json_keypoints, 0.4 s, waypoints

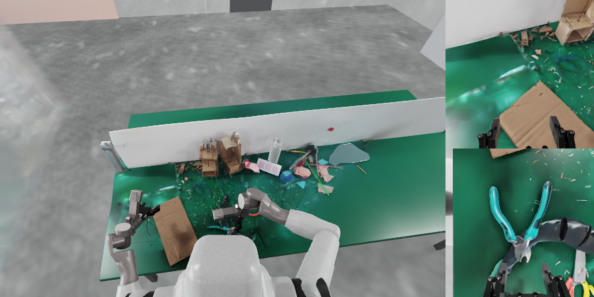R 372 -77 90, -3 23 -97, 99 10 0, 49. L 472 337 176, 78 -22 -59, -26 -97 2, 70. Camera -89 5 1236, 65 -4 -76, -8 -100 -1
{"right": {"points": [375.5, -104.6, 207.2, 338.1, -80.6, 90.5, 406.7, -73.3, 90.4]}, "left": {"points": [378.5, 363.6, 246.8, 460.2, 293.7, 177.1, 483.5, 380.8, 175.4]}}

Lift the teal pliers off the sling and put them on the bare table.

{"right": {"points": [370.7, -71.8, 156.4, 335.3, -63.5, 37.0, 403.6, -56.3, 37.0]}}
